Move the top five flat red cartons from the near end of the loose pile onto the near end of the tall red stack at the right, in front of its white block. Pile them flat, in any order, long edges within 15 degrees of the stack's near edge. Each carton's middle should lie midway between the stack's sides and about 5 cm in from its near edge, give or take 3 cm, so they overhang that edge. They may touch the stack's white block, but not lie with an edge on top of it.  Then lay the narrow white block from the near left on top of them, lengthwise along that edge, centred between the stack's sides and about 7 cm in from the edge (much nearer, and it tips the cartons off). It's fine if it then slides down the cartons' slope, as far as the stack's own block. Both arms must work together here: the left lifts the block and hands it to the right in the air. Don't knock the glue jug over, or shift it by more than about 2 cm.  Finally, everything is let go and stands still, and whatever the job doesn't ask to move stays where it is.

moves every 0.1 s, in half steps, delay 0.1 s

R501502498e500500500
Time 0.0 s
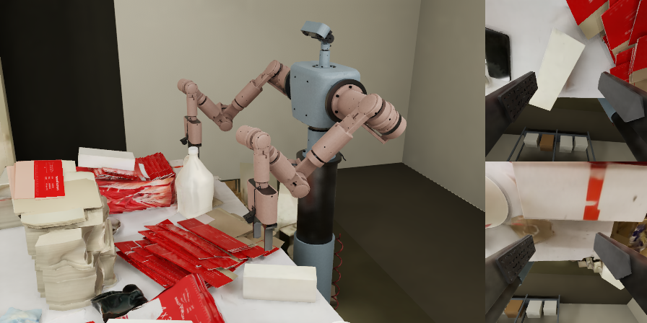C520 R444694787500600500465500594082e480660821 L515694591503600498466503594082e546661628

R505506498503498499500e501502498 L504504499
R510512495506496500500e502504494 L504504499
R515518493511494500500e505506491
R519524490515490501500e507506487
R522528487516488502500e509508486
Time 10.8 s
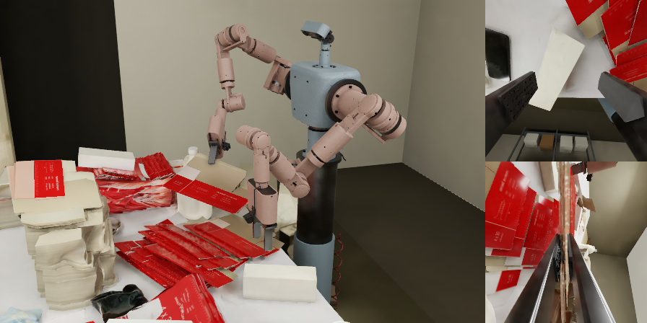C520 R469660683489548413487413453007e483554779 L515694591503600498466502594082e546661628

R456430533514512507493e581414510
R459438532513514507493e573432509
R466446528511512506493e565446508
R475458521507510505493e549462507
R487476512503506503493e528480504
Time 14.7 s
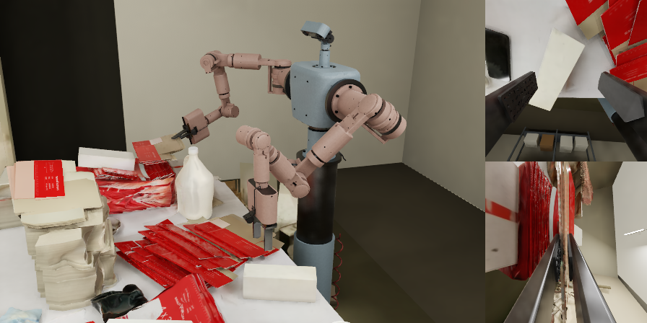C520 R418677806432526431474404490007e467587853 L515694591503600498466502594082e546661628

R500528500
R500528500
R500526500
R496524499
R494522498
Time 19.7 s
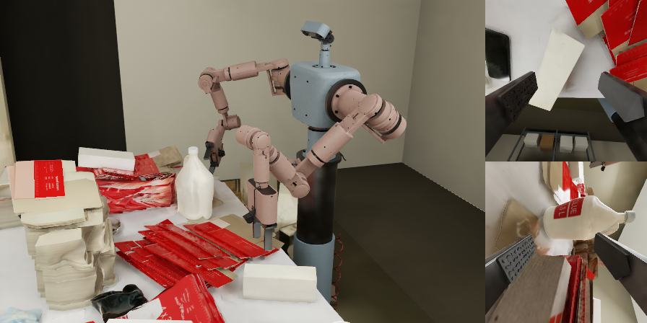C520 R462701773486533407485406469081e461607837 L515694591503600498466502594082e546661628

R603588297498460512500e497590384
R615572303495464509500e508588388
R588544368494476504500e512560424
R542516441497490501500e508528467
R511504487
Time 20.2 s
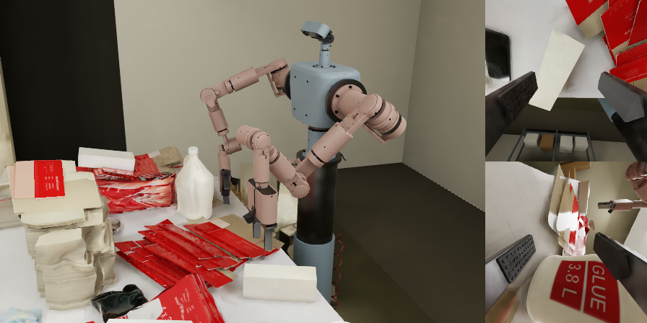C520 R483717733509531405502405469081e461623815 L515694591503600498466502594082e546661628

hold
hold
hold
R501504490
R501508479
R503508474
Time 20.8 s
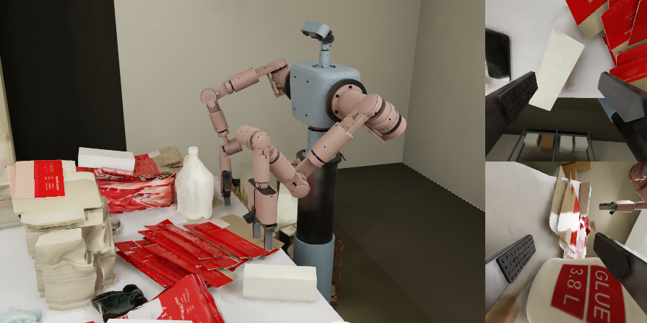C520 R484718731510532406503405468081e461624814 L515694591503600498466502594082e546661628

R503508474
R503508474
R503510474
R503510474498502499500
R503508474
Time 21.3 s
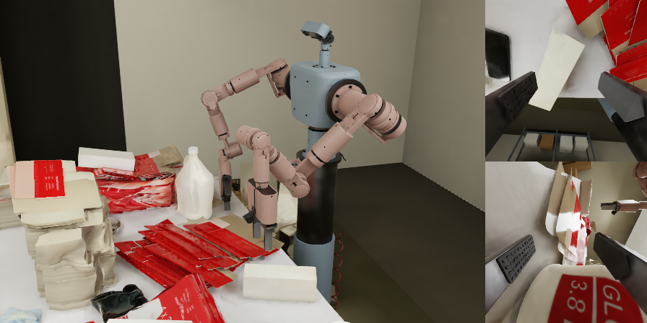C520 R484721725509532406503405469081e462627809 L515694591503600498466502594082e546661628

R505508474
R503508474
R503506474
R502502475
R503500474
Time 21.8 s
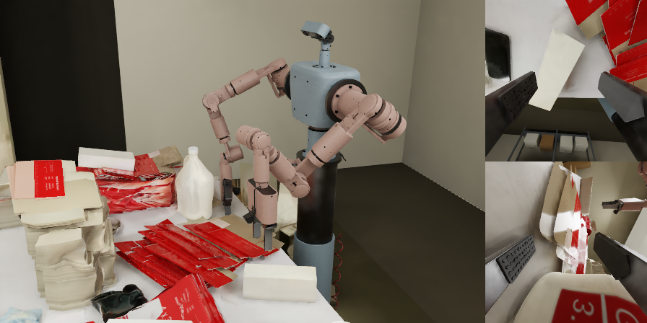C520 R485723718509531405503405469081e463629806 L515694591503600498466502594082e546661628

R502500475
R502500475
R502500475
R503500474
R503500474
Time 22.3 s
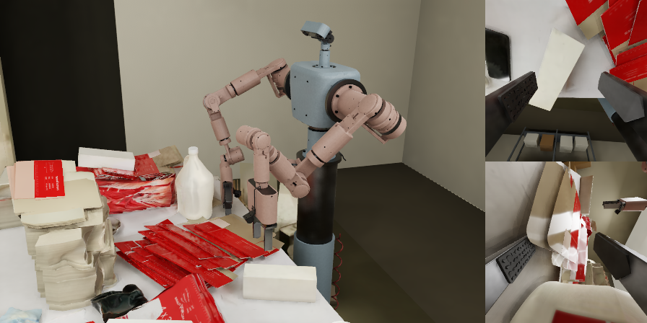C520 R485723712509531405502405469081e464630802 L515694591503600498466502594082e546661628

R503500474
R502500475
R502500475
R502500475
R504500484500500500460
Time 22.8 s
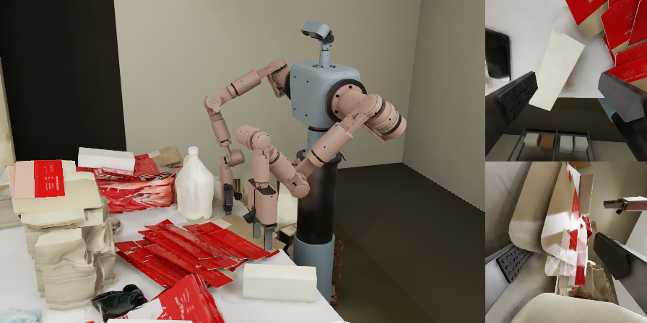C520 R486723706509531405503405469081e465630798 L515694591503600498466502594082e546661628

R502500494500500500460
R500500500500500500460
R500500500500500500460
R500500500500500500471
R501500498500500500488
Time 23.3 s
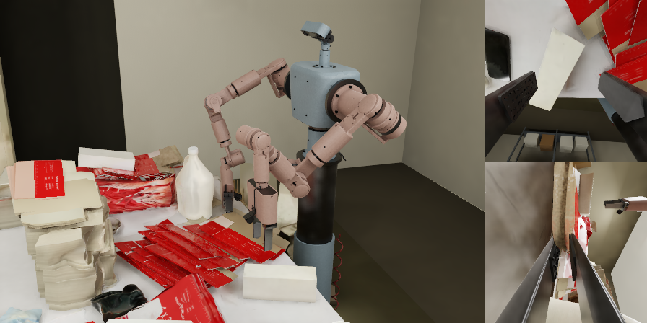C520 R486723704509531405503405469010e465630797 L515694591503600498466502594082e546661628

R500500500500500500493
R501502503500500500493
R500502500500500500494
R499490502
R501480504496500501494
R499476504494500500494
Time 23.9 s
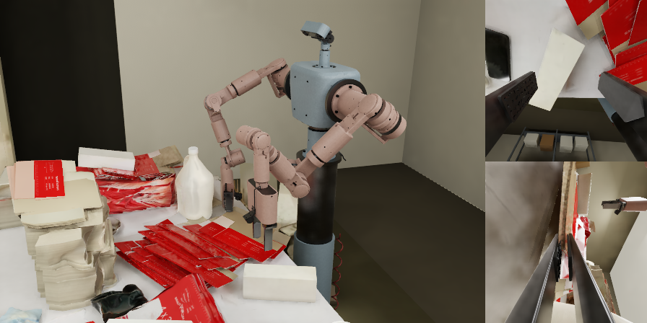C520 R486721703509529405503404471006e465630797 L515694591503600498466502594082e546661628

R498478506494500500495
R499476504494500500500
R499476504494500500500
R499474504
R499474504494500500497
